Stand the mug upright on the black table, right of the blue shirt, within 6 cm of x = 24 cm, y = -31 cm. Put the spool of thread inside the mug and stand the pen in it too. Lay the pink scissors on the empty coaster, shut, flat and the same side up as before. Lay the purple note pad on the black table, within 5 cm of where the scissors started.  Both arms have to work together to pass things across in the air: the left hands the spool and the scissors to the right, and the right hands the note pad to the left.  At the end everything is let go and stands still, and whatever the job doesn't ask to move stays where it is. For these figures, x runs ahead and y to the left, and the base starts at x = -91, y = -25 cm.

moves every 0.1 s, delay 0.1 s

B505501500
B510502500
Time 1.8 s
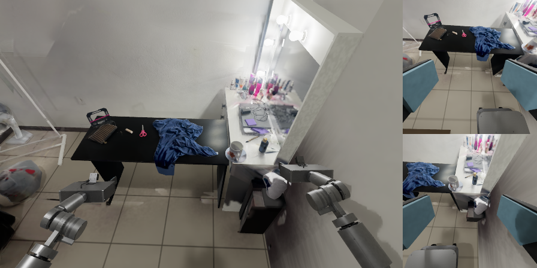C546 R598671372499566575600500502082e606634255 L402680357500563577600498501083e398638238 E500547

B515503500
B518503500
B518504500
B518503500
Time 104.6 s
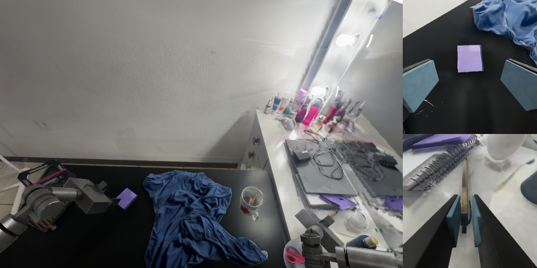C546 R625701319561570537552500414013e629621262 L410686341529586541581501441083e367625251 E500547

R500500500500500500487
R498495497
R497490493
R498472496
R500454499
R489455505
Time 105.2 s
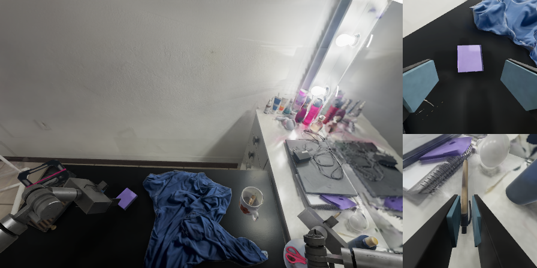C546 R625692316561570537552500414013e631620262 L410686341529586541581501441083e367625251 E500547

R478461509
R473463510
R473463510
R473462510
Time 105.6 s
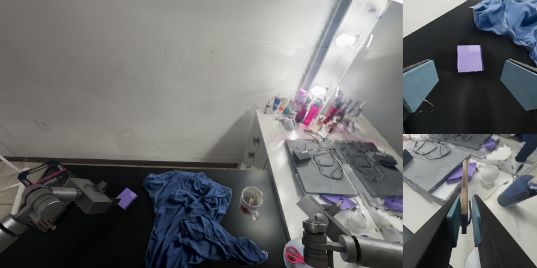C546 R617674319562570537551500414013e629619268 L410686341529586541581501441083e367625251 E500547

R473462510
R473462511
R473462510
R484479506
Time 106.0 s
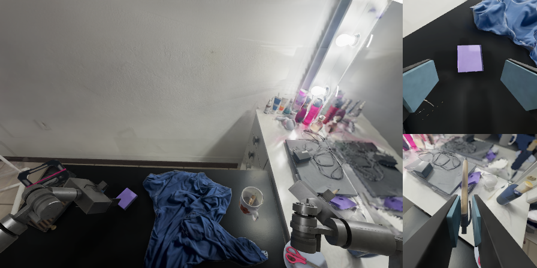C546 R605657323562570536551500414013e620618276 L410686341529586541581501441083e367625251 E500547

R494496503
R499501500
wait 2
R498502502500501502490e500499501
R493508505499504508490e500498503
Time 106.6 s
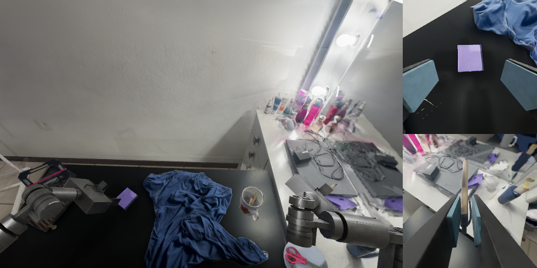C546 R602654324561570537551501414013e616617279 L410686341529586541581501441083e367625251 E500547

R485514509499508516490e501496505
R475517512499511524490e501495507
R465516514499515530490e501494508
R454511516498519534490e500493509
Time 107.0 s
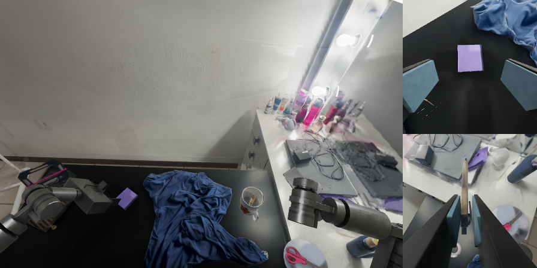C546 R593661328542587527537511408013e617616281 L410686341529586541581501441083e367625251 E500547

R445502518497520538490e499493510
R439490520496521540490e501494508
R439478520495521539490e500494508
R443468520495519536490e500495507
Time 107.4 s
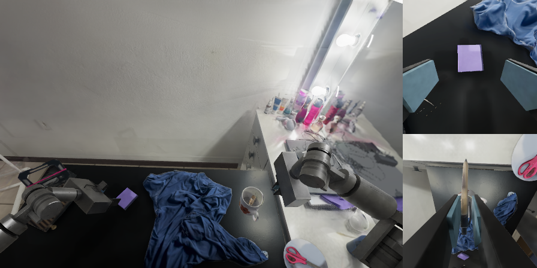C546 R568660335492599515497515401013e617613285 L410686341529586541581501441083e367625251 E500547

R453464519495516531490e500496506
R466469516496512524490e500497504
R481480510498507514490e501499502
R494493503499503505490e500500501
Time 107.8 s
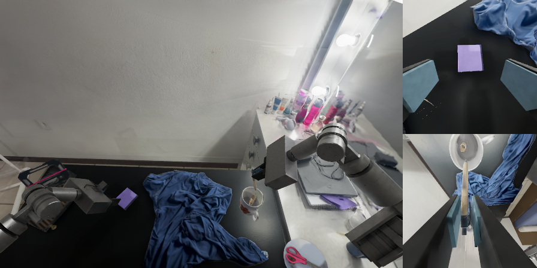C546 R549647342455588514472501404013e617611288 L410686341529586541581501441083e367625251 E500547

hold
hold
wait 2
R499509501e499503497
R497534503e498511490
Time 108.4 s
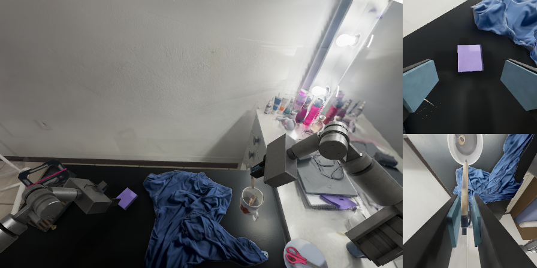C546 R548646343453587515470500405013e617612287 L410686341529586541581501441083e367625251 E500547

R498562502499500501490e496518481
R503577496499499500490e495521476
R507573492499499498490e496518477
R506549491e497512485
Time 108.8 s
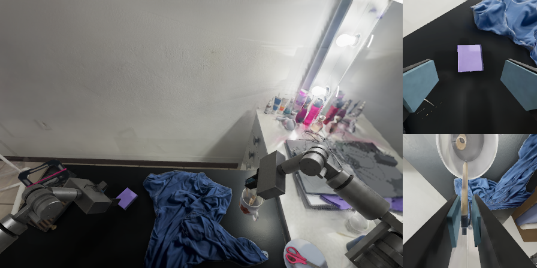C546 R548672343452586515471500404013e615618280 L410686341529586541581501441083e367625251 E500547

R503520495e499505493
R501504498
hold
hold
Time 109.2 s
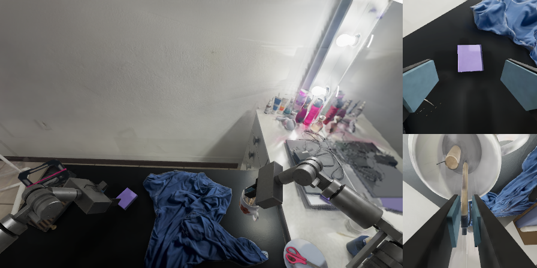C546 R549681341453587513471499404013e615620277 L410686341529586541581501441083e367625251 E500547

hold
R500501501501500499490
R499502501
R499502500
R499502500
R499502500
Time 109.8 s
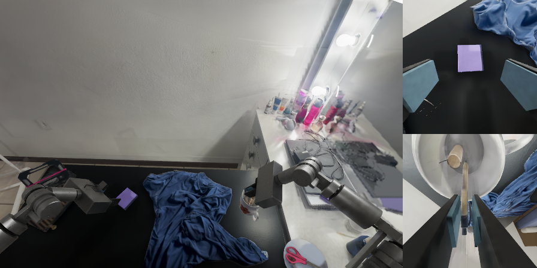C546 R549681342453587514471500404013e614620277 L410686341529586541581501441083e367625251 E500547

R499502501
R500502501
R500502500
R500502500
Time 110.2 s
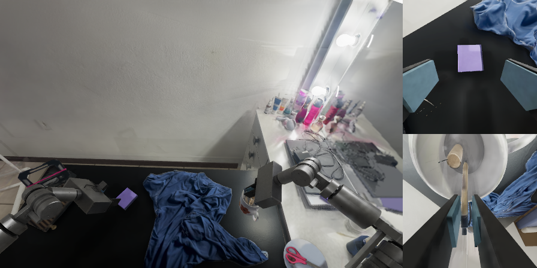C546 R549682342453587515471500404013e614621277 L410686341529586541581501441083e367625251 E500547

R500502500
R500502500
R500502500
R500502500
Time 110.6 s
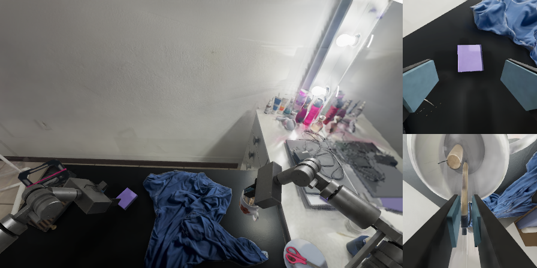C546 R549682342453587515471500404013e614621277 L410686341529586541581501441083e367625251 E500547

R500503500
R500503500
hold
R500500500
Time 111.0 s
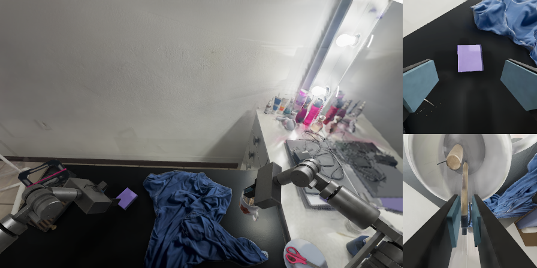C546 R549683342453587515471500404013e614621277 L410686341529586541581501441083e367625251 E500547

hold
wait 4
R500500500500500500514
R500500500500500500513
R500500500500500500506
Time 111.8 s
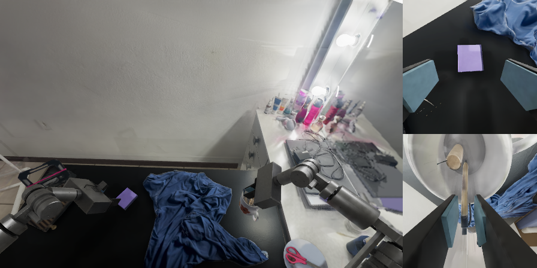C546 R549683342453587515471501404022e614621276 L410686341529586541581501441083e367625251 E500547

hold
hold
hold
R511479496
R523457493
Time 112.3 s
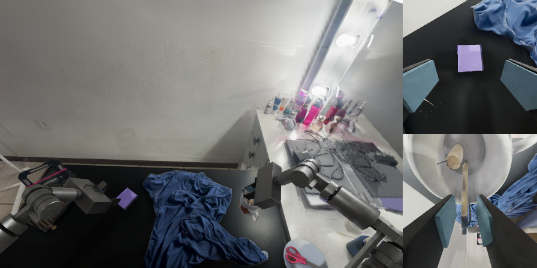C546 R550682341453587514471500404025e615620276 L410686341529586541581501441083e367625251 E500547

R527452494500500500540
R527452493500500500540
R516473497501501500540
R504494501501501500521
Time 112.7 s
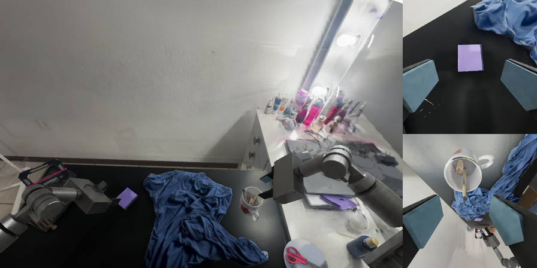C546 R560663339453587514471500404068e624617276 L410686341529586541581501441083e367625251 E500547

R500500500500500500505
hold
hold
hold
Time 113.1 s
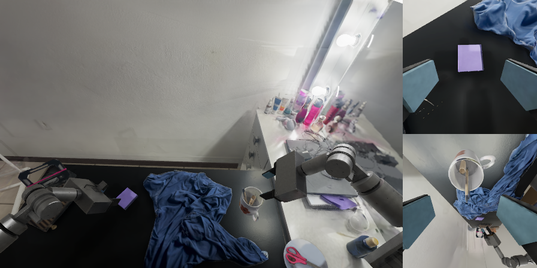C546 R561662339454587515470501404081e625616276 L410686341529586541581501441083e367625251 E500547

hold
hold
hold
hold
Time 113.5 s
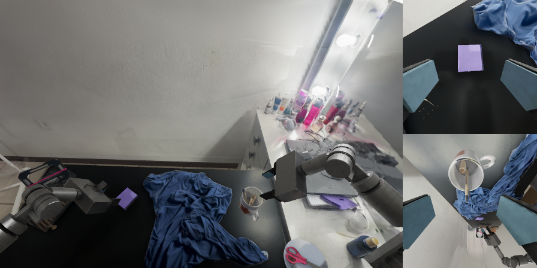C546 R561662339454587515470501404081e625616276 L410686341529586541581501441083e367625251 E500547

hold
hold
hold
hold
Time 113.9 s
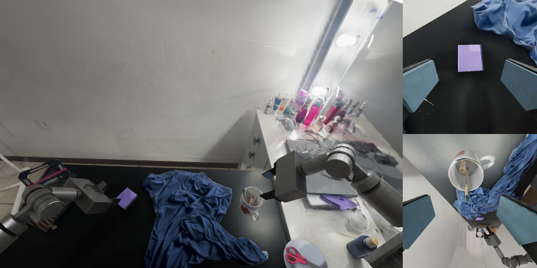C546 R561662339454587515470501404081e625616276 L410686341529586541581501441083e367625251 E500547

hold
hold
hold
hold
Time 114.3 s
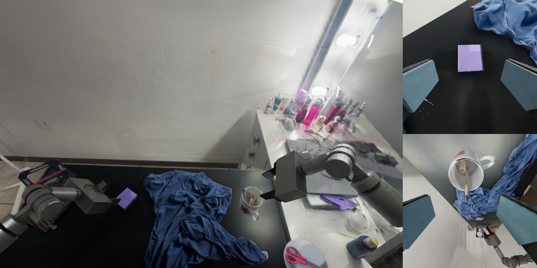C546 R561662339454587515470501404081e625616276 L410686341529586541581501441083e367625251 E500547

done
